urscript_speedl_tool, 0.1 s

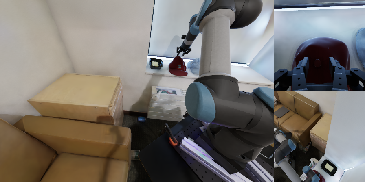R 455 300 963, 8 85 52, 99 0 -15, 36. Camera 500, 3 64 77, 100 -5 0

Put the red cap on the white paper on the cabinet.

speedl(in_tool([-0.004, 0.002, 0.014, 0.00, 0.00, 0.00]), a=5)
rq_move(149)
